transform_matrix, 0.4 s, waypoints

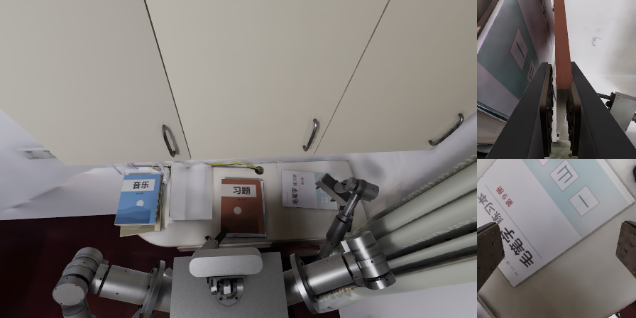R 369 -461 156, 29 -4 -96, -68 -71 -18, 78. L 232 20 70, 77 -62 -15, 12 -10 99, 7. Camera -97 -20 1296, 51 -3 -86, -5 -100 1
right matrix: 0.669 -0.683 0.293 0.369 -0.706 -0.707 -0.035 -0.461 0.231 -0.183 -0.955 0.156; gripper: 0.078
left matrix: 0.629 0.116 0.769 0.232 0.777 -0.099 -0.621 0.020 0.004 0.988 -0.152 0.070; gripper: 0.007

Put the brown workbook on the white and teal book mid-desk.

right matrix: 0.669 -0.683 0.294 0.370 -0.706 -0.707 -0.037 -0.463 0.233 -0.183 -0.955 0.158; gripper: 0.077
left matrix: 0.637 0.120 0.762 0.228 0.771 -0.104 -0.628 0.013 0.004 0.987 -0.159 0.070; gripper: 0.000
